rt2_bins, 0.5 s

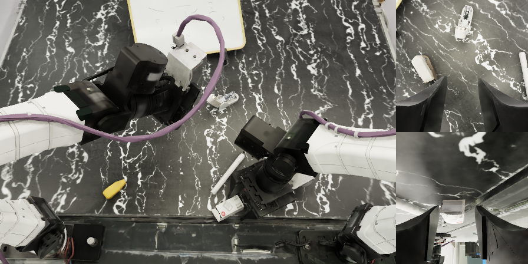R 85 -88 17, -11 17 -98, -88 -47 2, 49. L 264 44 134, 57 -56 -60, -71 -71 -2, 42. Camera -108 7 707, 47 0 -88, 2 -100 1

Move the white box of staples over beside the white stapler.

0 128 128 128 129 128 128 114 128 128 128 128 128 128 135
